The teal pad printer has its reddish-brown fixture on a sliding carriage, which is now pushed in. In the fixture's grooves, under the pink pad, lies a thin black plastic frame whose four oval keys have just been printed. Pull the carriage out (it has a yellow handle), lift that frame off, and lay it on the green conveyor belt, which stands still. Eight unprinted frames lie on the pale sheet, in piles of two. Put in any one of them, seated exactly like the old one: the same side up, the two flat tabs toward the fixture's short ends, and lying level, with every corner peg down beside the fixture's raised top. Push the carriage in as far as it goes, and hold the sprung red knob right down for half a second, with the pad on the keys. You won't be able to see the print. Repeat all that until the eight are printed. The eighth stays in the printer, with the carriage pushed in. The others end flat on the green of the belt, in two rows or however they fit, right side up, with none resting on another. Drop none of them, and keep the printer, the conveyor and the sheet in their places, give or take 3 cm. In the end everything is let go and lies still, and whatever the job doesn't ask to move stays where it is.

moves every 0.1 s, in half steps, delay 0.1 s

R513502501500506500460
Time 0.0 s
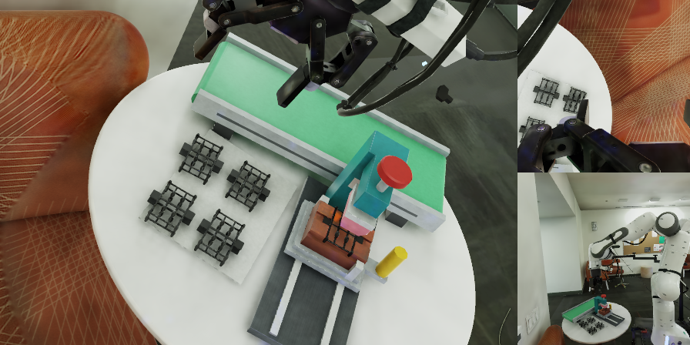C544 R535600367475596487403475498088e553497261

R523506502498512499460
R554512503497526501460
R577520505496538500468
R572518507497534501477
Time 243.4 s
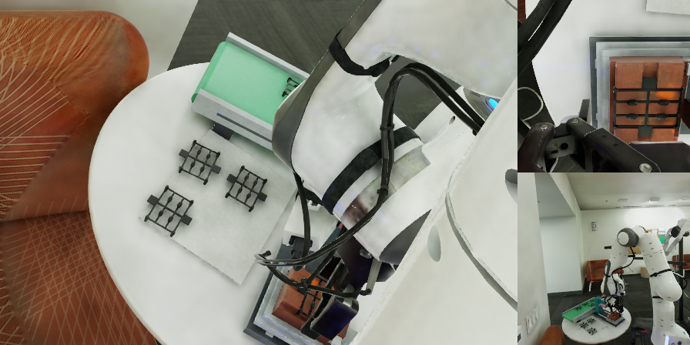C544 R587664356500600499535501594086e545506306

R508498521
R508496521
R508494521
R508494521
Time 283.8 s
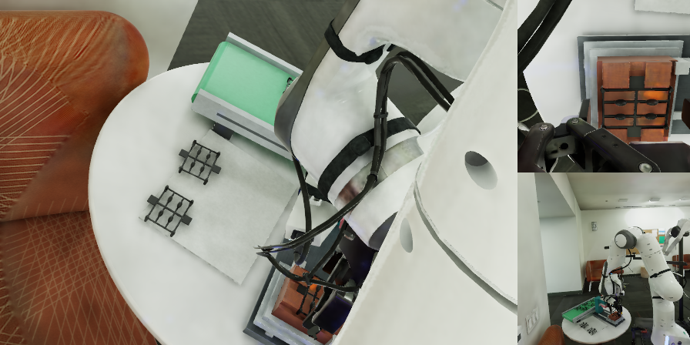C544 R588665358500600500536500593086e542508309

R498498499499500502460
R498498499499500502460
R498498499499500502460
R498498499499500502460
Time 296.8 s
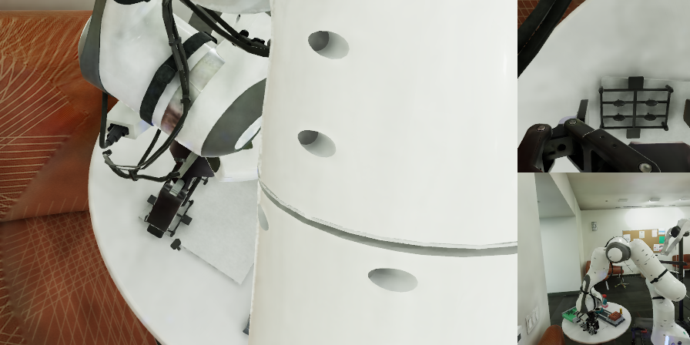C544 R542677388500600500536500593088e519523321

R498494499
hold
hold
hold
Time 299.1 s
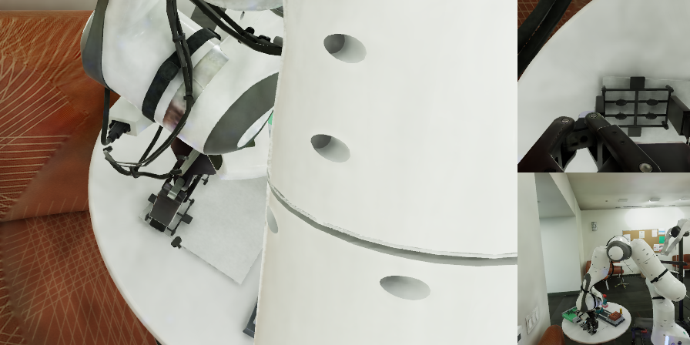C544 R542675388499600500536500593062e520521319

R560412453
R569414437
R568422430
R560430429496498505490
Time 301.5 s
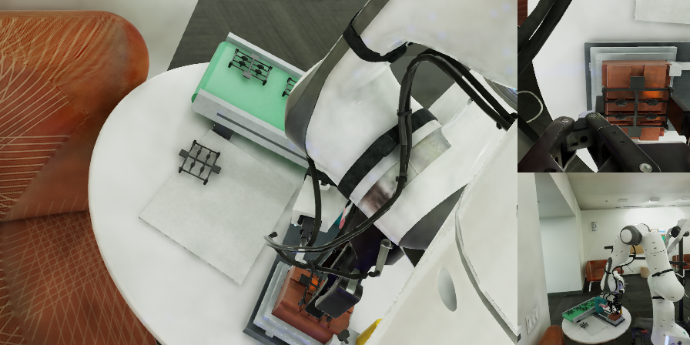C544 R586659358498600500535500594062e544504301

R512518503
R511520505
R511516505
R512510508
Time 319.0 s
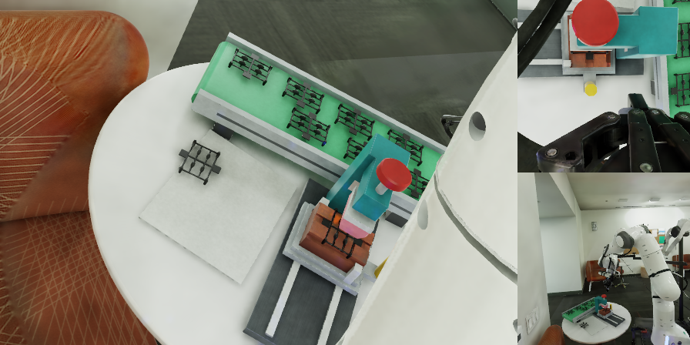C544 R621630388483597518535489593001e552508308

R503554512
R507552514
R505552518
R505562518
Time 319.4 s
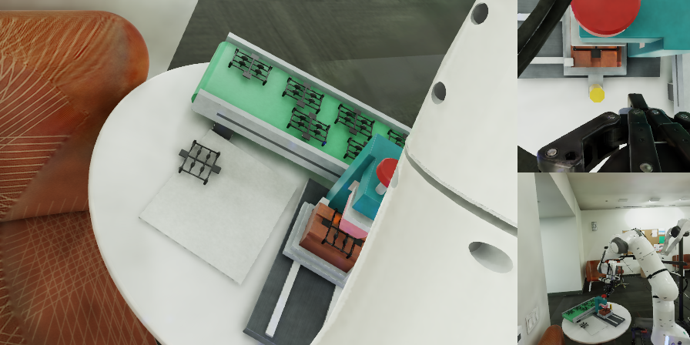C544 R620643387482597516535491593001e552514317

R506546516
R508552515
R507556519
R506548520
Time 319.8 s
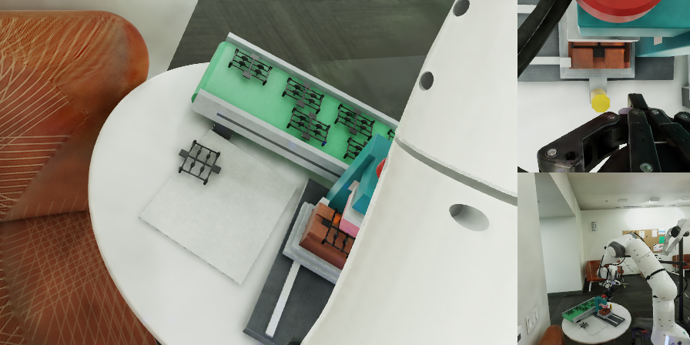C544 R620655387482597515535492593001e553520323

R506542516
R505532513
R500512504
R496496498
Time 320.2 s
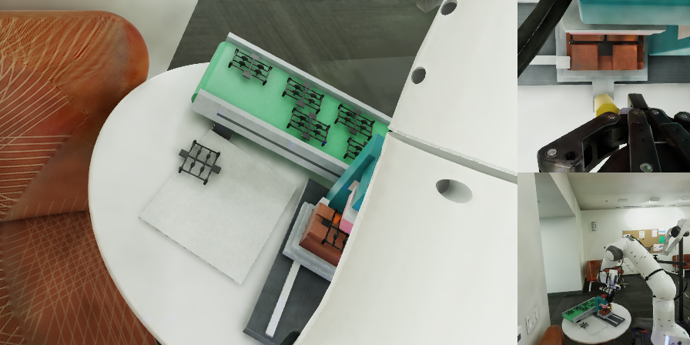C544 R619665386482597515535492593001e555525327

R491482487
R484476473
R472474447
R460474424
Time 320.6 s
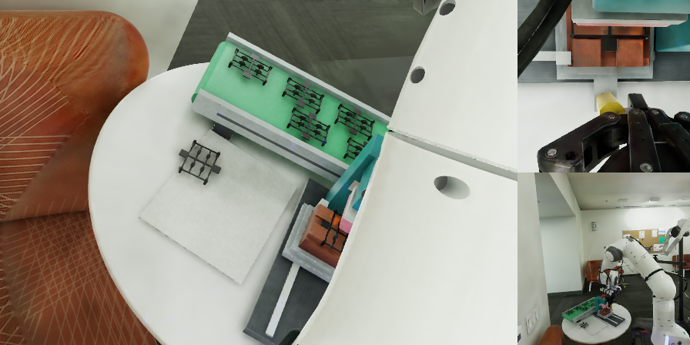C544 R620667384483597515535491593001e555525328

R458474425
R452474418
R448472414
R451472422
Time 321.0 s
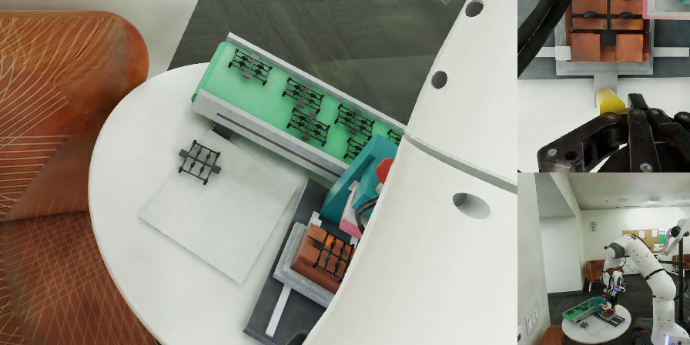C544 R617667374483597516535491593001e555520323

R449474416
R448474414
R451474426
R457474440
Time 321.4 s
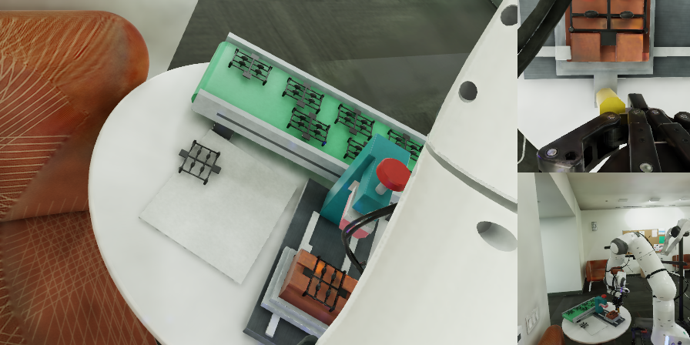C544 R612667362484597515535491593001e555516318

R466474464
R473474483505500503500
R478474494505500503500
R478474494
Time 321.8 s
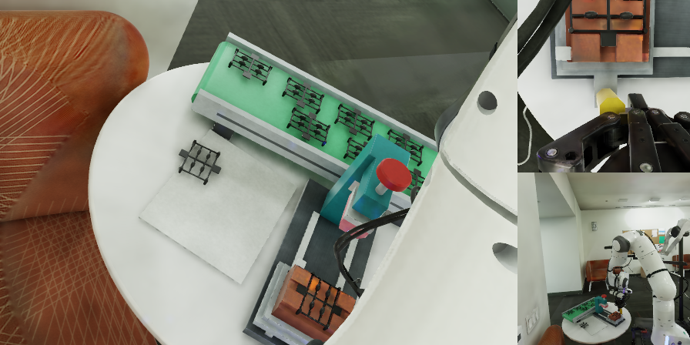C544 R610667357484597515535491593000e555513315

R477464498504500502500
R474452503500500500500
R467430513495500496500
R463412522493502492500
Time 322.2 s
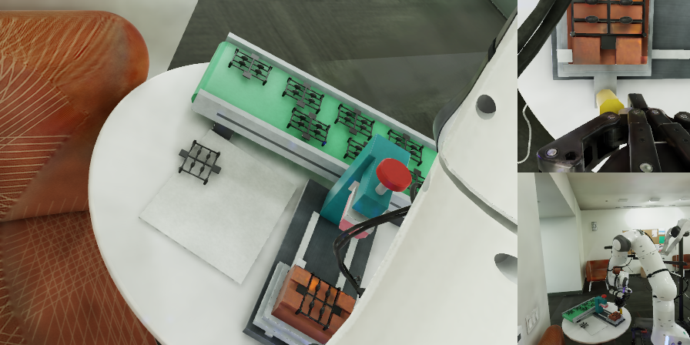C544 R609664357485598515534491594001e553511313

R449420525493504492540
R434432522495504491540
R427456510494504493540
R425474500494504493540
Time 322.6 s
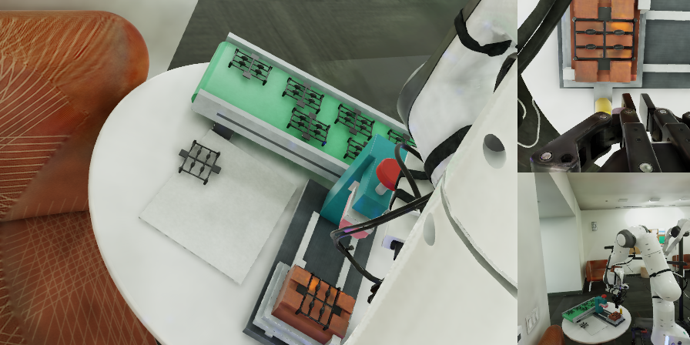C544 R604656360490599508533495594017e549506305

R425486496494504493540
R427492495494504493540
R439504498494504493540
R451512501496504494540
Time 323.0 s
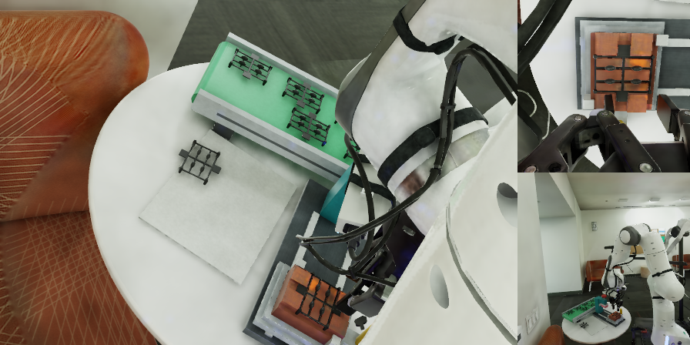C544 R593656358495600503533499594051e545504301

R471506504498504495531
R488512507498504495523
R497516512498504495514
R499520513498504495505
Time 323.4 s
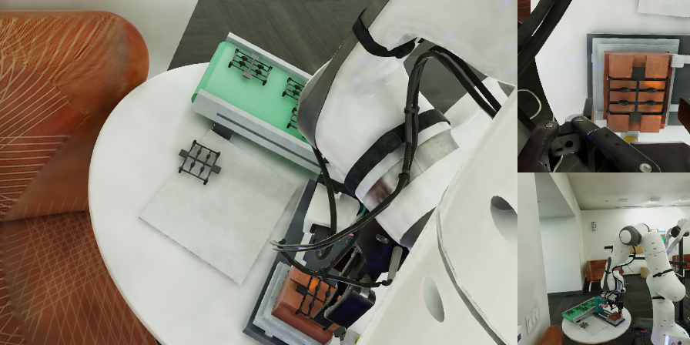C544 R588659357497600501533500594083e542504302

R503520512498504495500
R506520516
R507516519
R508514521
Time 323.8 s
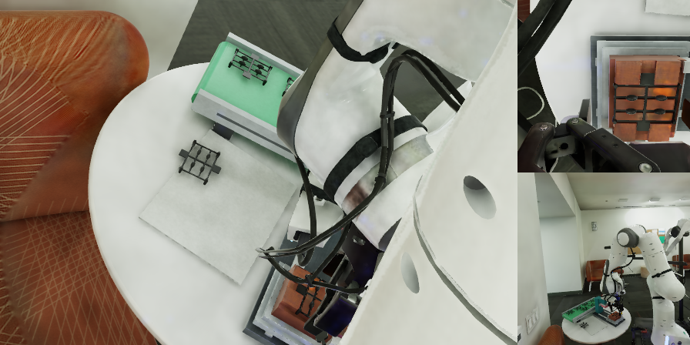C544 R587662356500600499534501594086e540506305

R510514522
R510508522
R509502524
R507498523
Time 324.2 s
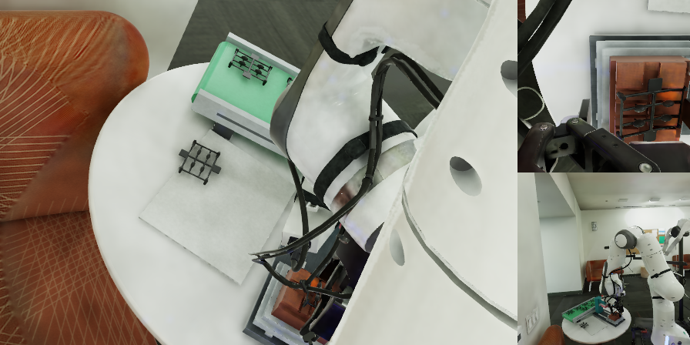C544 R587665356500600499535501594086e540508308

R506498520
R504496520
R504496520
R503496517
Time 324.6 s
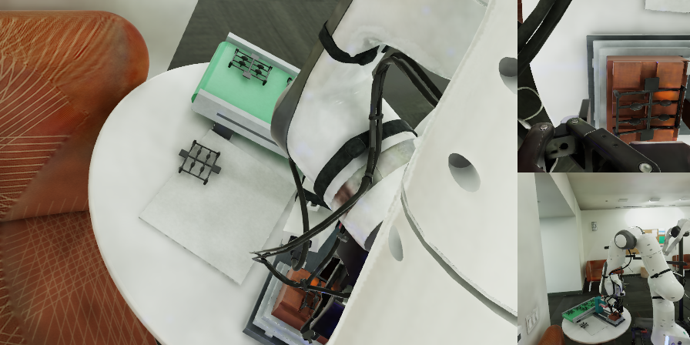C544 R588665356500600499535501594086e540508309

R503498512
R501498507
hold
hold
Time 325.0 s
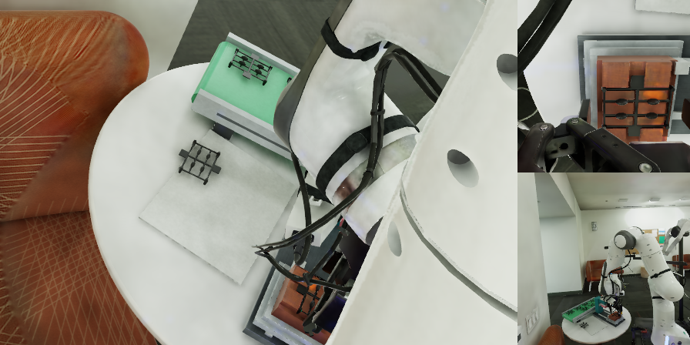C544 R588665358501600500535500594086e540509309

R496500498
R496500498
R496500498
R496500498
R496500498
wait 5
R500500500500500500460
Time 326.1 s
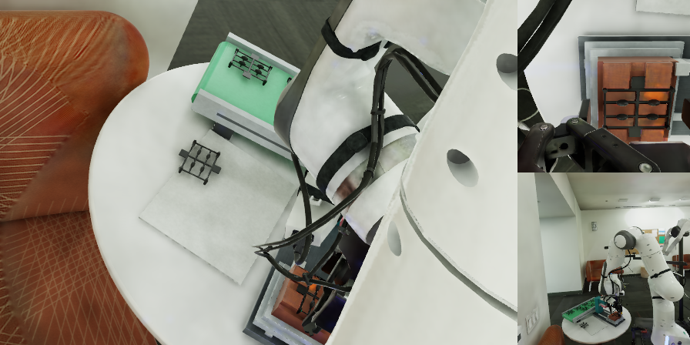C544 R588665358500600500535500594086e540509309

R500498500500500500460
R500498500500500500460
R500498500500500500460
R500498500500500500460
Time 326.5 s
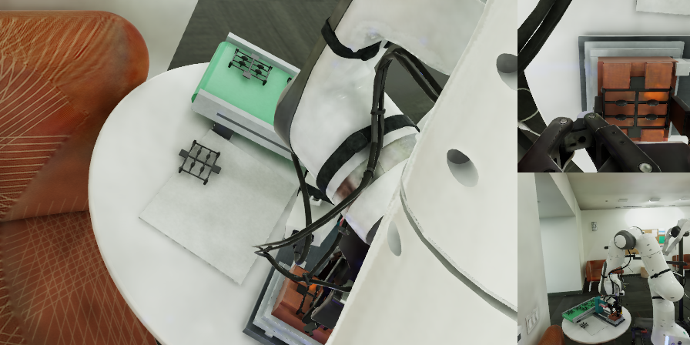C544 R588665358500600500535500594063e540509309

R500500500500500500460
R500500500500500500460
R500500500500500500460
hold
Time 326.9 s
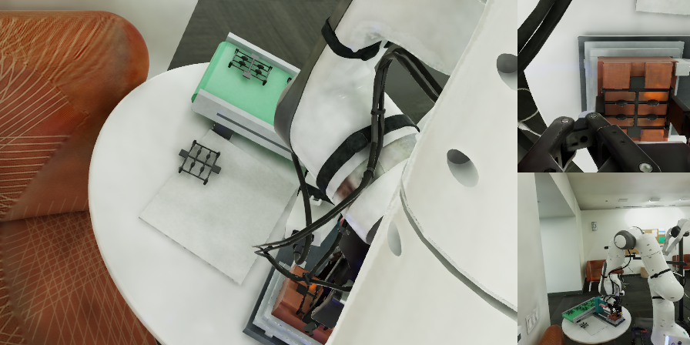C544 R588665358500600500535500594062e540508309

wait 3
R498490499
R498480499
R496466500500496500490
R491452500502492501490
R469442519501480503490
R450436532503468504490
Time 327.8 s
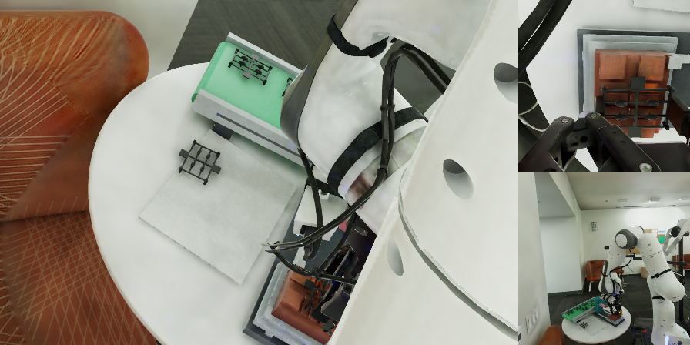C544 R589661359501600499531501595062e540507306

R433440548503460504490
R426448558502456505490
R443462546500466504490
R455468554501466503490
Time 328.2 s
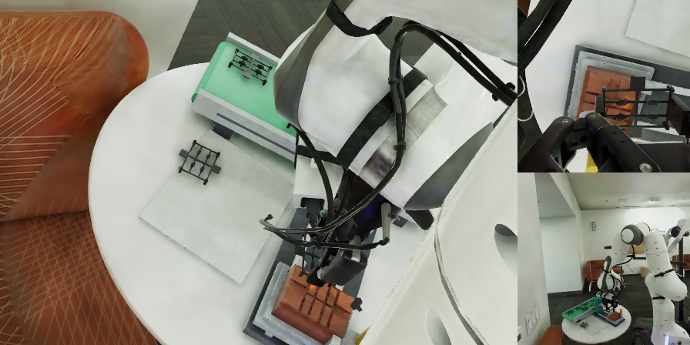C544 R581653366500600500510500599062e540503299

R462472562500460500490
R470478554500466500490
R472484564500462500490
R479490574499458497490
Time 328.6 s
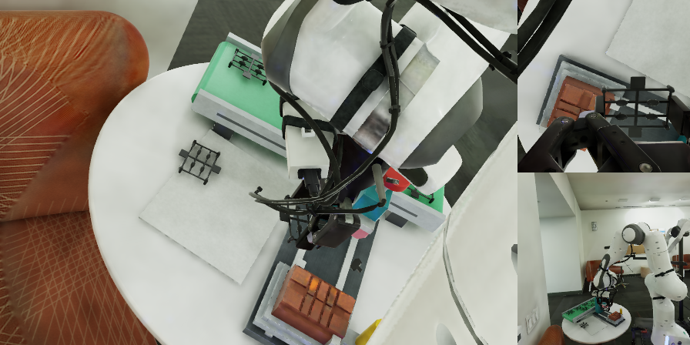C544 R575649375499600500493499600062e540503299

R489496561499466497490
R493504572497464496490
R494510579497460496490
R496512569497466496490
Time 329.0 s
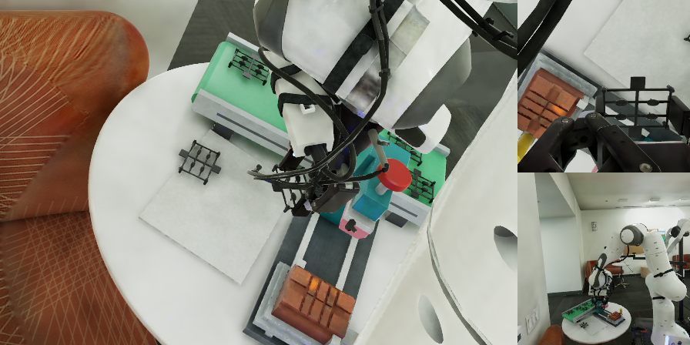C544 R572647384499600501474499596062e538505302

R497518578497464496490
R496520584496460498490
R496520571498466499490
R496522580498464499490
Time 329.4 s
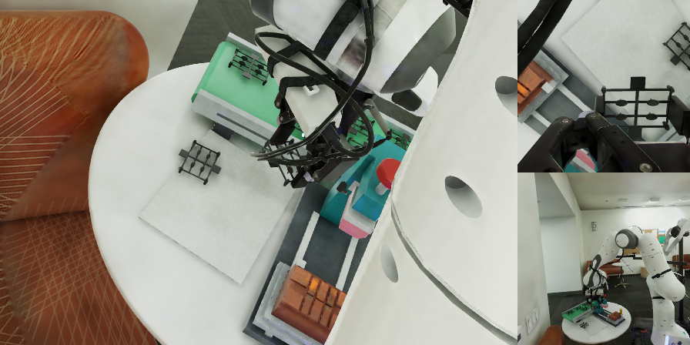C544 R571647395499600501456499590062e536509309

R495524586498460499490
R496522573498466499490
R496526580498464499490
R494528588498460499490
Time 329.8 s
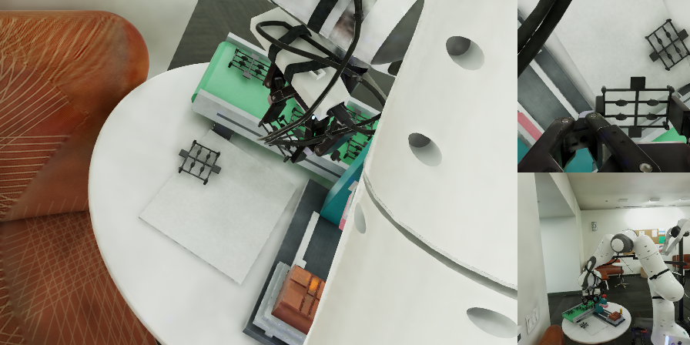C544 R570648405499600501440499580062e535513316

R496526575498468499490
R495528582498464499490
R494530588498460499490
R496528575498466499490
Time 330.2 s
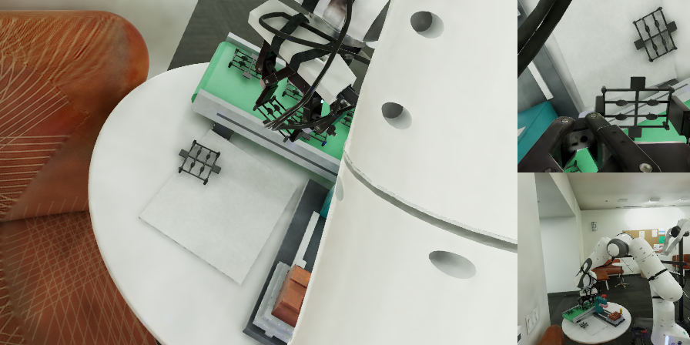C544 R569649416500600500426500567062e535519322

R497532582498464499490
R496536589498460499490
R496534575498466499490
R498538574499466497490
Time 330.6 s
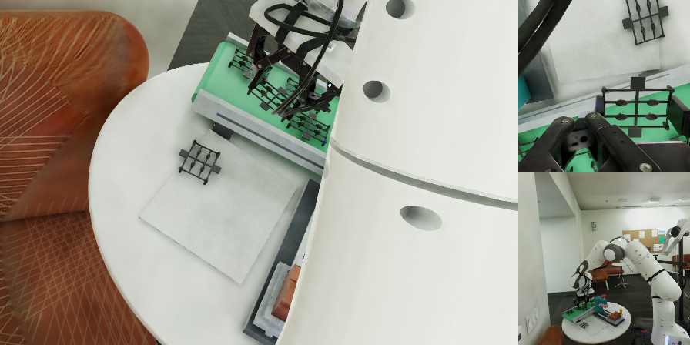C544 R568651426499600500415499552062e537525328

R500542566497468496490
R498540561497470496490
R500536553497474496490
R500538542499478497490
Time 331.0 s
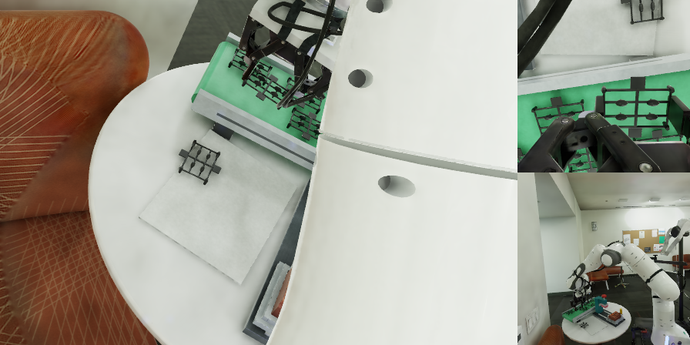C544 R568655434499600500408499539062e538532334

R500538533499482497490
R502536525499484497490
R501534522499486497490
R500530520498488499490
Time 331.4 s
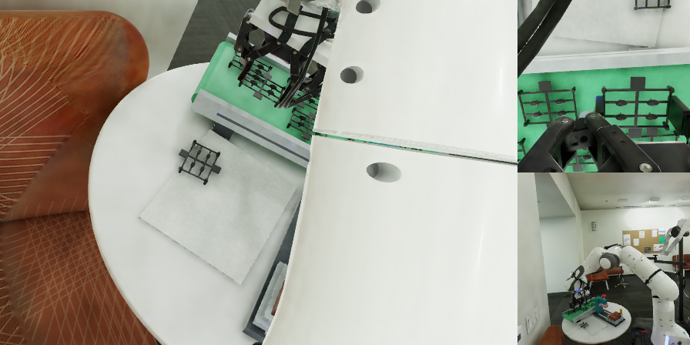C544 R568658438499600500405499531062e539536337

R499530515498492499490
R499532511499494497490
R500530509
R498524508
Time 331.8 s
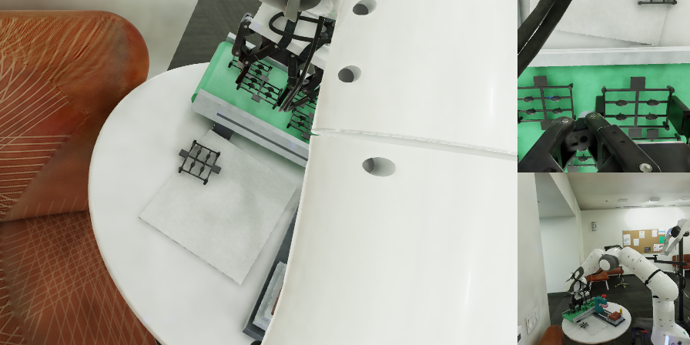C544 R568661439499600500404499528062e540539338

R498520510
R499516511
R500514509
R500514509
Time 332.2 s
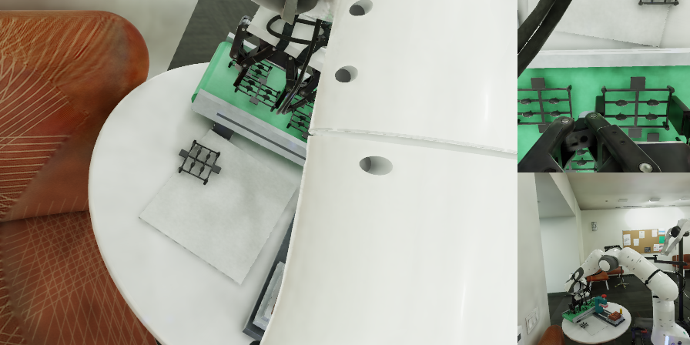C544 R567662439499600499404499527062e540540338

R500514509
R501510507
R501506507
R500502504
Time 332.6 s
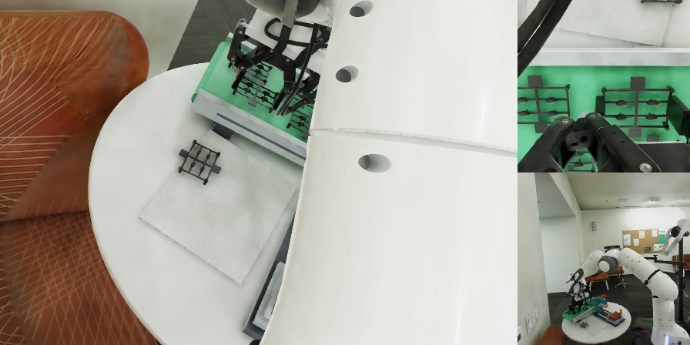C544 R567663440500600499403500526062e540541339

hold
hold
hold
hold
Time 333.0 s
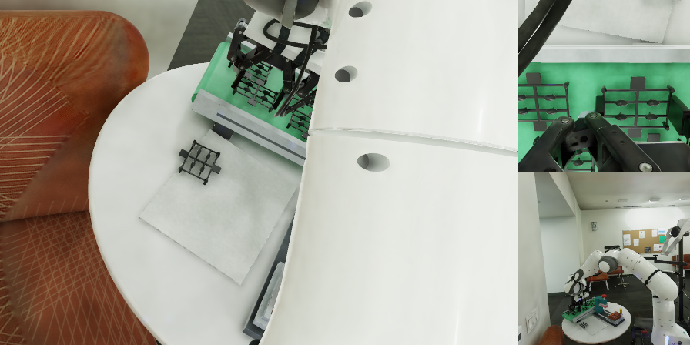C544 R567664441500600500403500526062e540541339

hold
R501504498
R501510498
R501514498
R501516498
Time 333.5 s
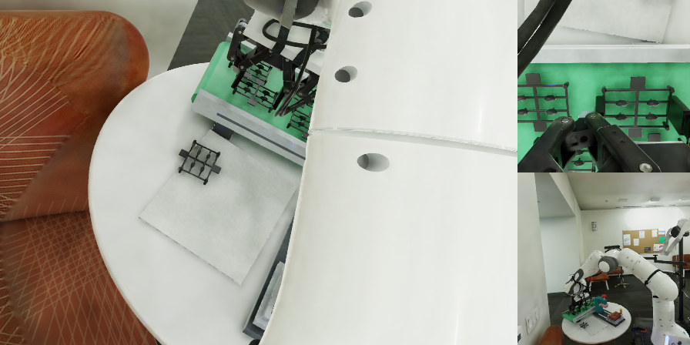C544 R567664441500600500404500526062e540541339

R501514498
R501510498
R501506498499500502517
R503502499499500502517
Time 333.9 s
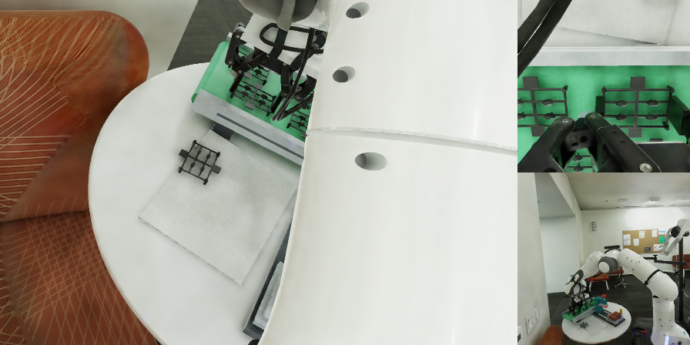C544 R567666440500600500403501526062e540542340

R502502501499500502517
R500500500499500502510
R499492497
R498482495
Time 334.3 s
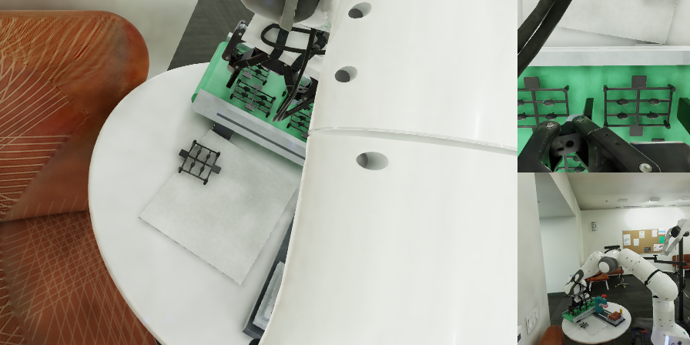C544 R568666440500600500404500527079e541542340

R496468489500508500500
R496456485500516500500
R489448466497532501500
R484446449497544501500
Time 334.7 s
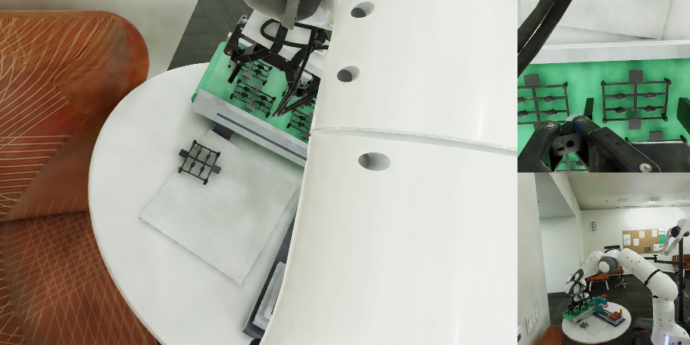C544 R568664441500600501405500531079e540541339

R477452427496550500510
R472458414496554500510
R468464408497556501508
R468470408499558502500
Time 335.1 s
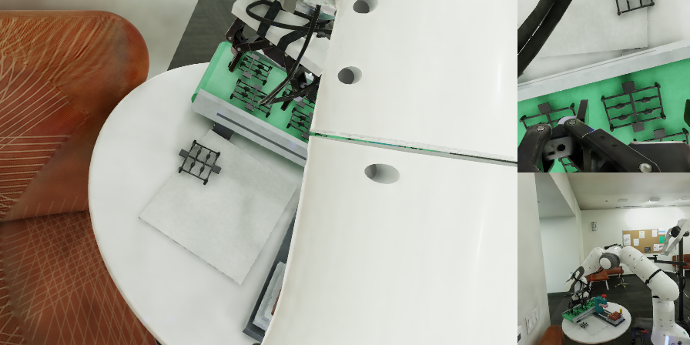C544 R566659436501600500415501553089e538535336

R470476409501560503500
R470482409501560503500
R469486410501560503500
R468490412503560504500
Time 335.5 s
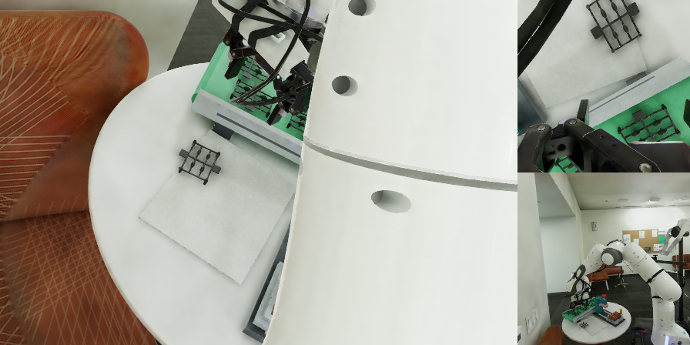C544 R562657427502600499434502575088e533529330

R467496414503560504500
R467500414503560504500
R466506418503560504500
R467510420503560504500
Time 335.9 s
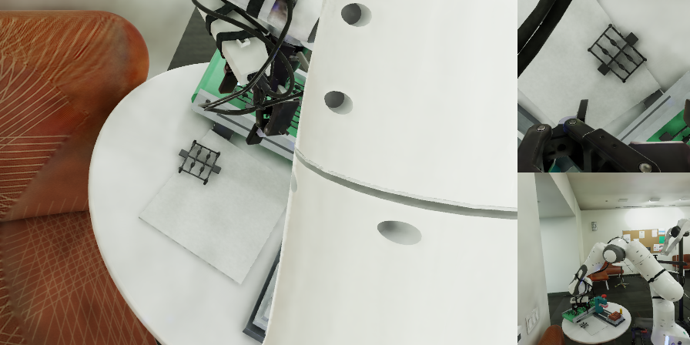C544 R557659418502600499459501591088e529525326

R466518431503560504500
R469524439501560503500
R478530467501560503500
R486534491501560503500
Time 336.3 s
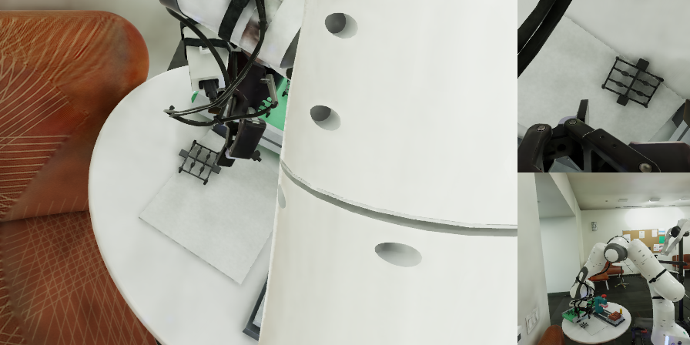C544 R552663410501600499487501599088e525524324

R498540510502556501500
R503544517503550499500
R503542521501544498500
R503538517501534498500
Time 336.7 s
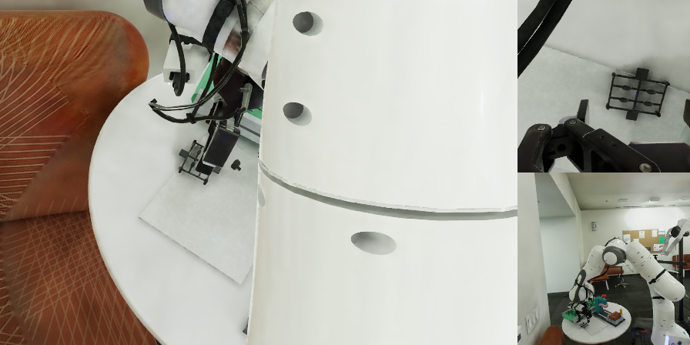C544 R551669410499600499513501599088e523527326

R501532512503524499500
R501526507502518501500
R498520504502516501500
R498518504502512501500
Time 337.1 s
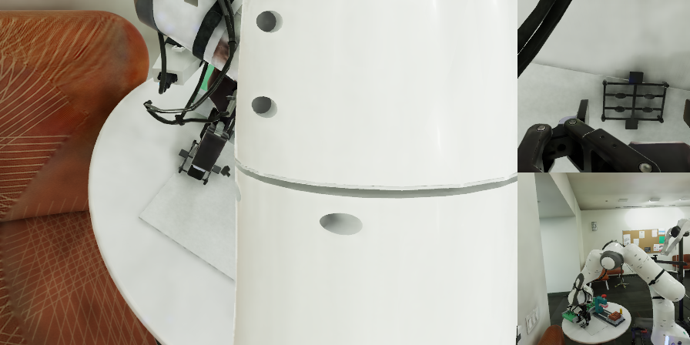C544 R551674412500600499525501597088e521531329

R498518504502508501500
R498516504504506502500
R499512502504506502500
R499506502
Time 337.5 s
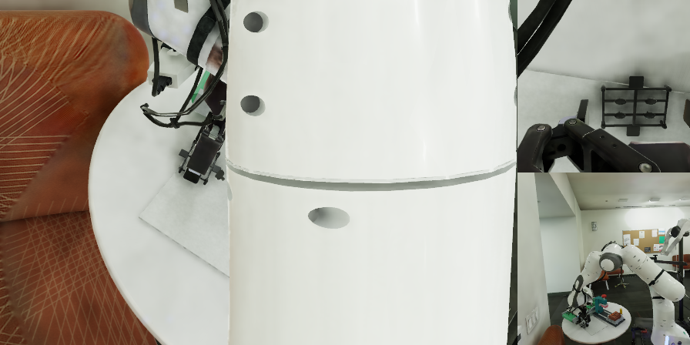C544 R551676412501600499527501596088e520533330

hold
hold
hold
hold
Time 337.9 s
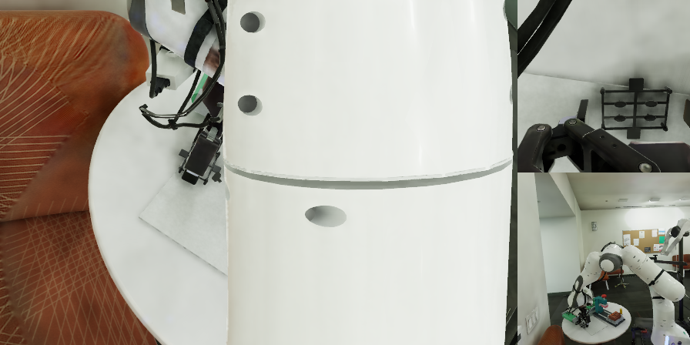C544 R551677412501600499528500596088e520534330

hold
hold
hold
R504500497
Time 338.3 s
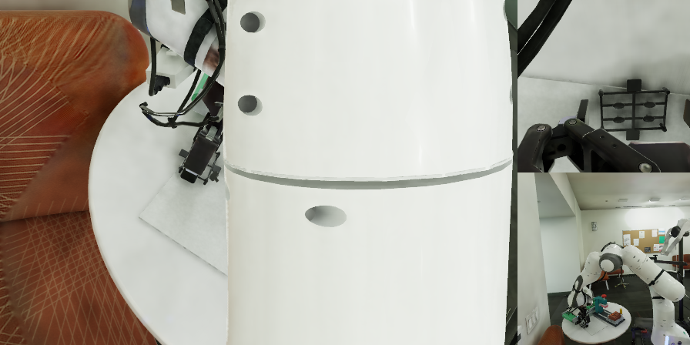C544 R551677413500600500530500595088e520534331

R504500497500498500460
R504500497500498500460
R502500496500498500460
R501500498500498500460
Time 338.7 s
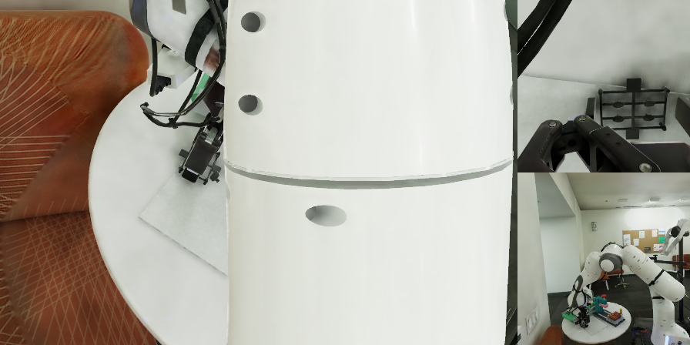C544 R551677413500600500530500595072e520534331

R501500498500498500460
R499500497500498500460
R499500497500500500460
R499500497500500500460
